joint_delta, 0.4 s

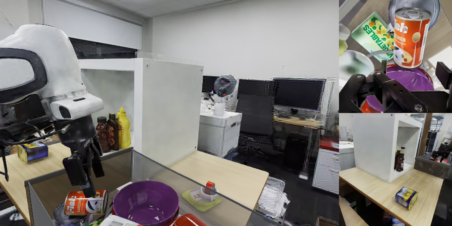R joints -21 -10 -12 -161 -18 164 33, 367 -230 113, 17 -19 -97, 75 66 0, 73. Camera 140 -591 373, 80 56 -21, 58 -81 5

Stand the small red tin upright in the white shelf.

R483570507495459581522500
